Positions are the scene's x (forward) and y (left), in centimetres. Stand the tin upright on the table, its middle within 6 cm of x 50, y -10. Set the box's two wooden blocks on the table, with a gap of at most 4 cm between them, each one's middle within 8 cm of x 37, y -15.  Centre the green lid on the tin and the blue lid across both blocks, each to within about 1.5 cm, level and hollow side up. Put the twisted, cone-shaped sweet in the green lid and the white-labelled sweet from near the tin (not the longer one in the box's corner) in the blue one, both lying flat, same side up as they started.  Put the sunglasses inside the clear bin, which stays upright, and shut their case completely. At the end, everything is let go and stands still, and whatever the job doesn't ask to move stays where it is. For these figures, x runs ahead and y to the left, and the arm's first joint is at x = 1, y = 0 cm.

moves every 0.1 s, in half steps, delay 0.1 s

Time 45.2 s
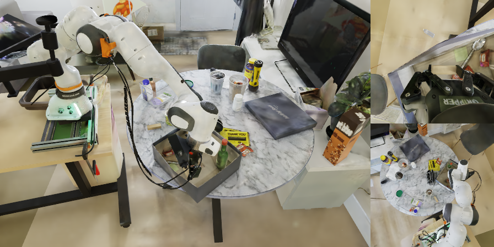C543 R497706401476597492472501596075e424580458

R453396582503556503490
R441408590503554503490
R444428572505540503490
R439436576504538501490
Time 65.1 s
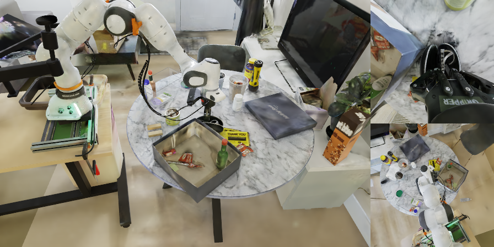C543 R524716483497599487515514598022e431579494

R512510499499500498478
R510506499500500500481
R506502500500500500491
R502500499500500500491
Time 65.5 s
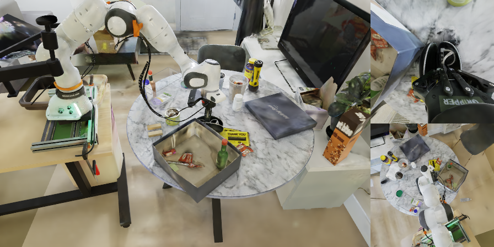C543 R525717483498599487515514598009e432581494

R498500501499500502491
R496500499
R496500499
R494500500
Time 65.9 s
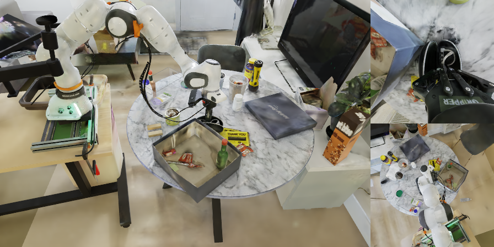C543 R526717483498599486515514598009e432581494

R494500500
R496500499
R496500499
hold
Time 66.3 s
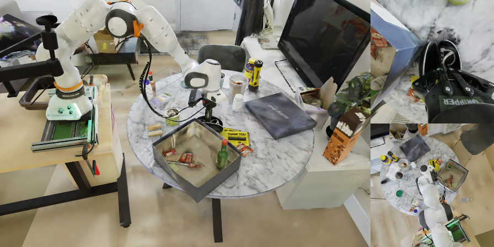C543 R525717483497599486515514598009e432581494

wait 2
R498476501
R500452500
R500426500
R498404501
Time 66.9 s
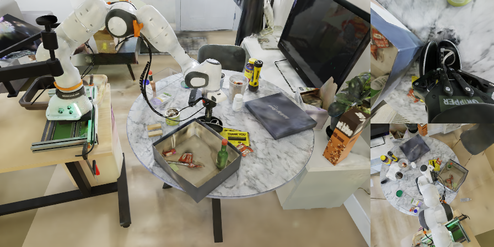C543 R525715483497599486515515598009e431579495

R495386503
R487378505502496499491
R460386535502492501491
R434394565503488503491
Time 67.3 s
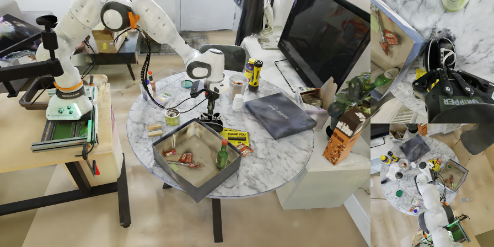C543 R528700483497599486516515598009e428572495

R419422585503486503491
R412444591503486503491
R411460587501488504491
R413468580501490502491
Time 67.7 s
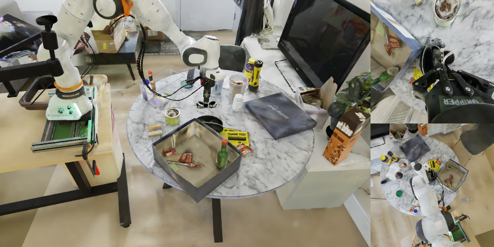C543 R519692496496599486510514599009e422563499

R419470577500492500491
R422470574500492500491
R424468573501490498491
R426468575501490498491
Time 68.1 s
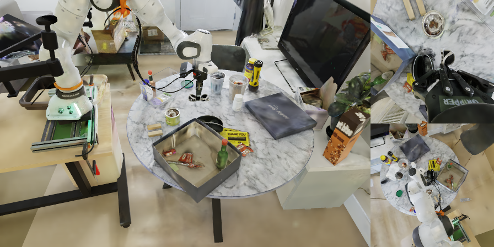C543 R510690509493599487506514599009e417558503

R428468572501490496491
R430468574499490496491
R430468574499490496491
R430470574501490496491
